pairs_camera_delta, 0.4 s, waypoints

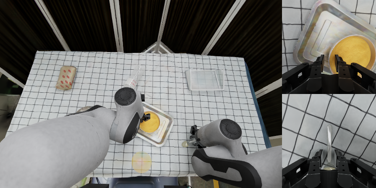R 276 241 804, -5 39 92, 34 87 -35, 26. L -14 134 786, 11 39 92, 99 -3 -10, 24. Camera 843, 4 -39 -92

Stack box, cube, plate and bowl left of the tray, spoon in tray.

R: position x=+1 y=+0 z=-2 rotation rx=+0.3 ry=+0.6 rz=-0.3 grip=-26 | L: position x=-2 y=+1 z=-3 rotation rx=+0.0 ry=-0.4 rz=+0.1 grip=-24
